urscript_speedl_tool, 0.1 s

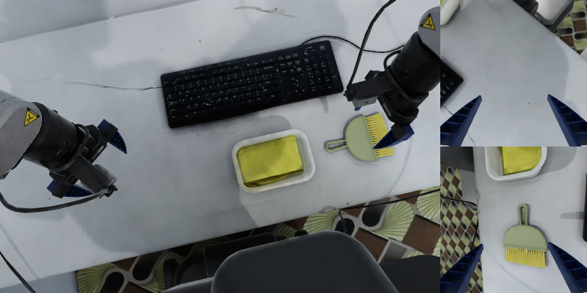R 329 811 175, -19 90 -40, -21 36 91, 100. L -237 769 73, 27 94 -20, -61 0 -80, 101. Camera 924, 0 99 16, 100 0 0

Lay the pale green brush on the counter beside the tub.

speedl(in_tool([-0.017, 0.005, -0.027, -0.03, -0.01, 0.03]), a=5) # right
rq_move(1) # right
speedl(in_tool([0.000, 0.000, 0.000, 0.00, 0.00, 0.00]), a=5) # left
rq_move(1) # left
